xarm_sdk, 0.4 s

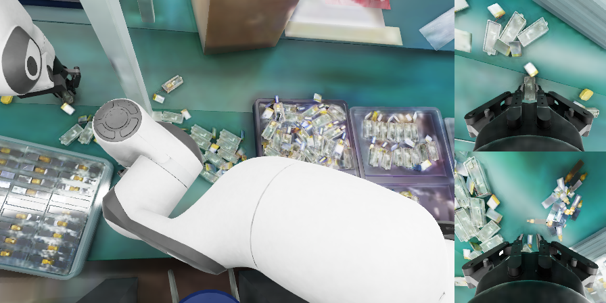R 465 119 11, -1 0 -100, -67 74 0, 29. L 663 343 8, -3 0 -100, -27 96 1, 22. Camera 329 23 720, 24 -15 -96, -3 -99 15
right.set_servo_cartesian([465.2, 118.7, 11.4, 179.9, -0.5, -138.0])
right.set_gripper_position(288)
left.set_servo_cartesian([663.1, 342.6, 8.1, 179.7, -1.5, -164.5])
left.set_gripper_position(219)

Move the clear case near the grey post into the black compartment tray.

right.set_servo_cartesian([465.5, 119.2, 4.5, 179.8, -0.3, -138.0])
right.set_gripper_position(285)
left.set_servo_cartesian([663.2, 342.5, 8.1, 179.8, -1.5, -164.5])
left.set_gripper_position(0)
